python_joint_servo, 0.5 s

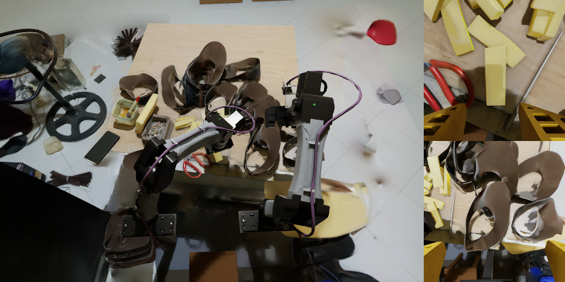R joints -13 77 97 -83 -6 -10, 276 -275 297, 46 1 -89, -2 -100 -2, 93. L joints -49 114 91 -62 -14 -67, 289 -47 87, 25 9 -96, 31 -95 -1, 46. Camera -145 -29 963, 47 0 -88, -4 -100 -2
right.servo_j([-0.224, 1.352, 1.696, -1.452, -0.103, -0.177])
right.gripper.move(0.093)
left.servo_j([-0.861, 1.984, 1.593, -1.082, -0.249, -1.164])
left.gripper.move(0.046)

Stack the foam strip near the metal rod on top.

left.servo_j([-0.822, 2.066, 1.518, -0.937, -0.198, -1.119])
left.gripper.move(0.047)
